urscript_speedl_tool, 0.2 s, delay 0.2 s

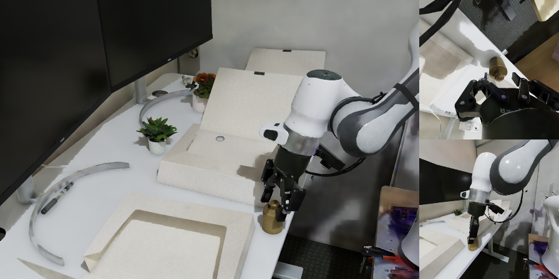R 155 681 854, -25 96 -10, 37 0 -93, 71. Camera 745, 0 50 87, 100 -1 0

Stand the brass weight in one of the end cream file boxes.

speedl(in_tool([0.009, 0.000, 0.032, 0.00, 0.00, 0.00]), a=5)
rq_move(48)
